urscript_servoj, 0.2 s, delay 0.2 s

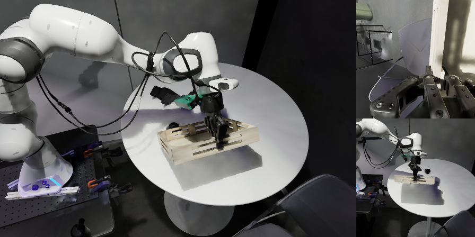R joints -3 16 -14 -97 -38 117 2, 610 -314 241, -4 -63 -78, 2 78 -63, 15. Camera 341 -648 837, 24 61 -75, 93 -36 0
servoj([-0.0610, 0.2726, -0.2424, -1.6937, -0.6648, 2.0415, 0.0389])
rq_move(211)

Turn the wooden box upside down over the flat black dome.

servoj([0.0414, 0.1085, -0.2446, -1.9460, -1.1114, 2.1156, 0.2628])
rq_move(255)
